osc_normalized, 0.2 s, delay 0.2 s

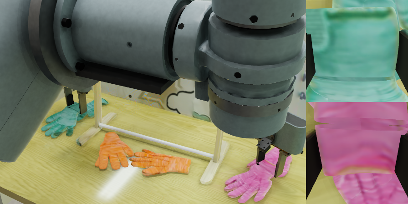R 503 -363 42, 2 -1 -100, 40 92 0, 54. L 514 334 38, 4 0 -100, -12 -99 -1, 59. Camera -339 -455 671, 77 42 -48, 48 -88 0

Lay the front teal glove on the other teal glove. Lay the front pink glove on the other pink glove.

[0.074, 0.008, 0.002, 0.000, 0.002, 0.066, -0.09, 0.053, 0.005, 0.003, 0.002, 0.001, 0.017, -0.19]
